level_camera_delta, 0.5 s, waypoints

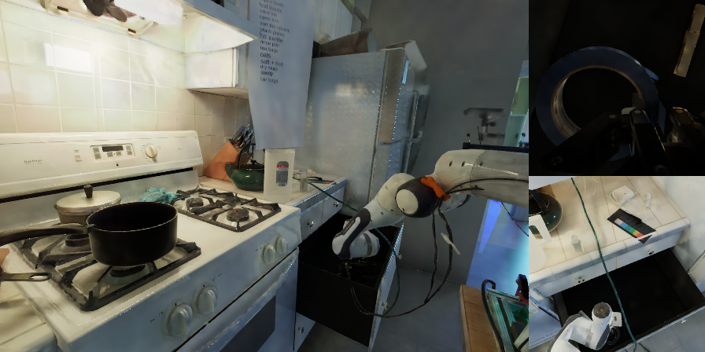R 424 742 1018, 4 100 -7, -99 5 16, 17. Camera 328, 1 21 98, 100 -5 0

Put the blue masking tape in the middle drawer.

R498529508503504506483
